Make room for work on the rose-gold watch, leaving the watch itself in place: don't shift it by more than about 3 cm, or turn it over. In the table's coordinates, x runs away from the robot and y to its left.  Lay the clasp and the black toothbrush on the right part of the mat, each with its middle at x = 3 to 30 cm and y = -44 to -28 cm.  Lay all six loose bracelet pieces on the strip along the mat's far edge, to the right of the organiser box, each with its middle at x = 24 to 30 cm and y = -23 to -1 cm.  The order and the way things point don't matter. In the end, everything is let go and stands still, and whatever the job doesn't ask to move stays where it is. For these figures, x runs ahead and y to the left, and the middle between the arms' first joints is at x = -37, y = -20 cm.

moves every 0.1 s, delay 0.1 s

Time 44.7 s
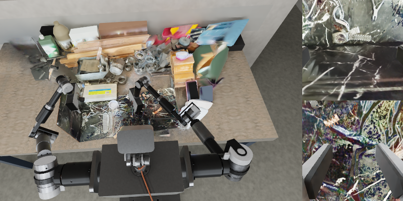C561 R460806398480598491453498588038e544752352 L374771389499600498509498400082e329745334

R488504478500478498500
R494507488500487499500
R498505496500494499500
hold
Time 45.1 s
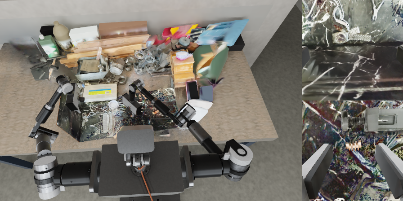C561 R456808390486598486429500570038e538750350 L374771389499600498509498400082e329745334

hold
hold
hold
R501508499501499500500
R502517499501498499500
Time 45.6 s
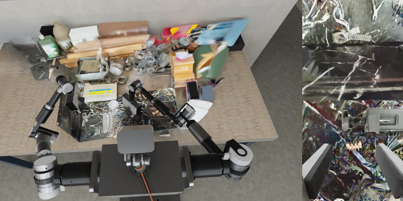C561 R456809390486598486429500570038e538750350 L374771389499600498509498400082e329745334

R502520499
R501519500
R501514500
R500508499
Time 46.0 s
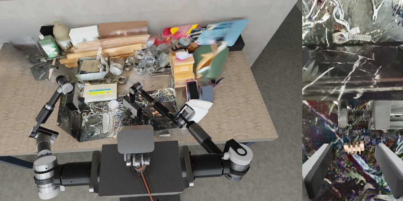C561 R456816390487598487428500569038e538752349 L374771389499600498509498400082e329745334

R500504499500500500461
R500502499500500500461
R500501500500500500483
R500500500500500500483
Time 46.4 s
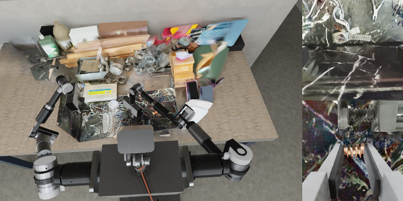C561 R456818390487598487428500569017e538752348 L374771389499600498509498400082e329745334

R500500500500500500483
hold
R500496500
R500491500
R501484505500509500490
R502479511501517501490
R505484524501526502490
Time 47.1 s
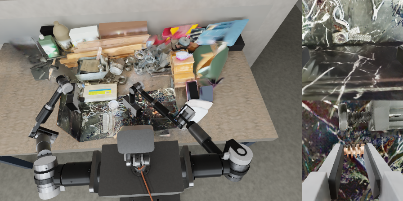C561 R456813390486598488434500575017e539752349 L374771389499600498509498400082e329745334

R507491533501533503490
R509496537501538503490
R509498538501542503490
R510500537502543502490
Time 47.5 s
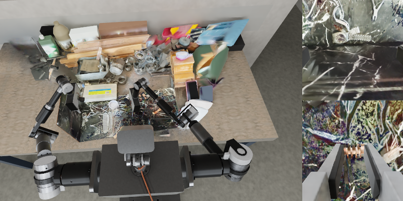C561 R459810405479598499481497598017e542752351 L374771389499600498509498400082e329745334

R509500537502543502490
R508501537502541502490e491497498
R509501536503539501490e488492499
R505506527502533501490
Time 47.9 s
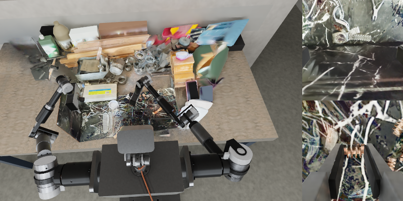C561 R462810422481597516545494589017e541752350 L374771389499600498509498400082e329745334

R505511522502529500490
R503512511501517500490
R499510502500506500490
R499508500
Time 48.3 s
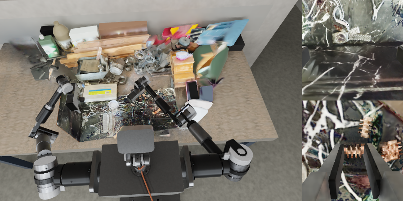C561 R464814429487596524572493569017e537750350 L374771389499600498509498400082e329745334

R500506499
R500503500500500500514
R500501500500500500511
hold
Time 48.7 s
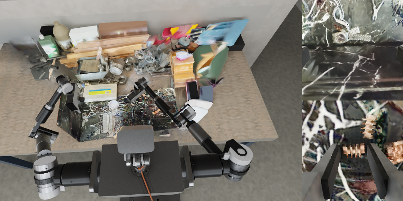C561 R463816429487596523573493568027e537749349 L374771389499600498509498400082e329745334

hold
hold
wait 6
R500491500
R500481500
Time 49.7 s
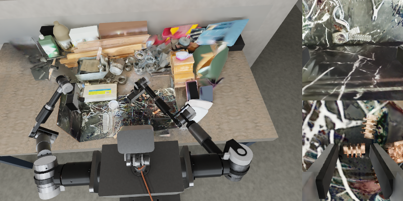C561 R464816429488596523573493568029e537750350 L374771389499600498509498400082e329745334

R506468498501500500521
R513458495501500500521
R529464489500500501506
R542472483
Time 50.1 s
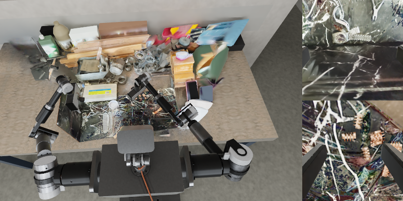C561 R468802427488596524572492568049e541751351 L374771389499600498509498400082e329745334

R547481482
R544484482
R534489487
R523493491
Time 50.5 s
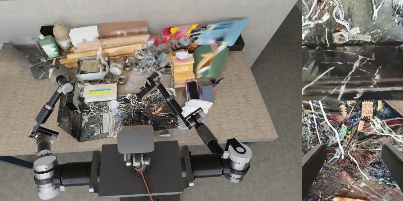C561 R486793420487596524573493568049e554760350 L374771389499600498509498400082e329745334

R511497495
R503500499
hold
hold
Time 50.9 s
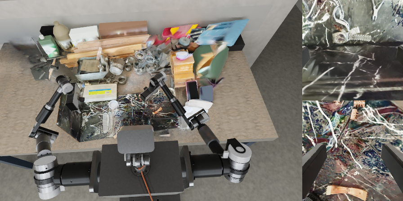C561 R490792418487596524573493568049e558762349 L374771389499600498509498400082e329745334

hold
hold
hold
hold
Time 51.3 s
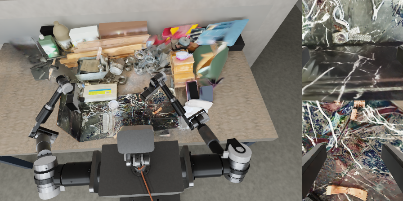C561 R490792418487596524573493568049e558762349 L374771389499600498509498400082e329745334

hold
hold
hold
hold
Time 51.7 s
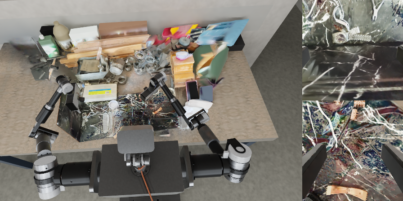C561 R490792418487596524573493568049e558762349 L374771389499600498509498400082e329745334

hold
hold
hold
hold
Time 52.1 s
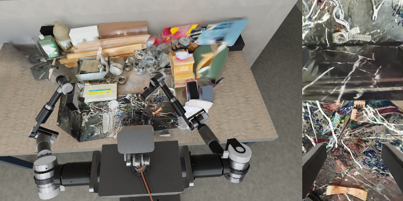C561 R490792418487596524573493568049e558762349 L374771389499600498509498400082e329745334

done
